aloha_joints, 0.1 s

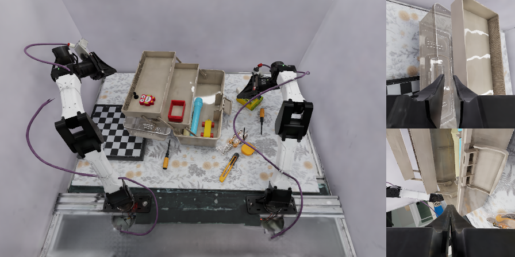R joints -6 135 124 -72 -66 8, 455 -191 172, 14 90 -42, -6 -41 -91, 0. L joints 23 119 121 -42 49 -13, 515 383 275, 77 -49 -41, -13 -75 65, 15. Camera -190 -3 947, 52 3 -86, 1 -100 -2
[0.404, 2.068, 2.104, -0.735, 0.855, -0.233, 0.16, -0.097, 2.357, 2.165, -1.253, -1.145, 0.142, 0.00]

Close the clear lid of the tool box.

[0.409, 2.187, 2.137, -0.688, 0.951, -0.323, 0.15, -0.097, 2.357, 2.165, -1.253, -1.145, 0.142, 0.00]
